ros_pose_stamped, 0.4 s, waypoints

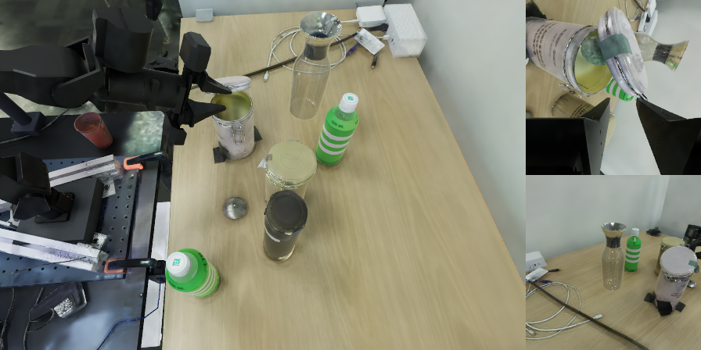R 372 127 211, 83 22 -50, 41 36 84, 31. Camera 417 -244 616, 4 46 -89, 100 -7 1
pose: {position: {x: 0.3720, y: 0.1268, z: 0.2110}, orientation: {x: 0.442, y: 0.746, z: 0.356, w: 0.348}}
gripper: {position: 0.0309}

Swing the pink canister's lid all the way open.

pose: {position: {x: 0.3695, y: 0.1610, z: 0.2406}, orientation: {x: 0.449, y: 0.740, z: 0.362, w: 0.345}}
gripper: {position: 0.0306}
